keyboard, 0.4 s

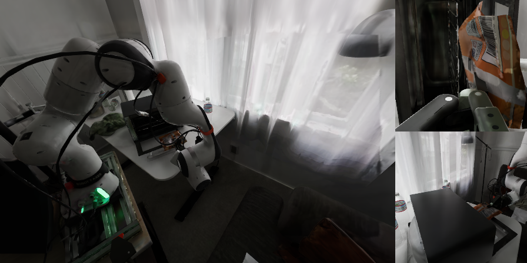R -168 582 643, -46 10 88, 2 100 -10, 24. Camera 657, -4 62 78, 100 7 0

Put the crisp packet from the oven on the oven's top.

> r1 x1
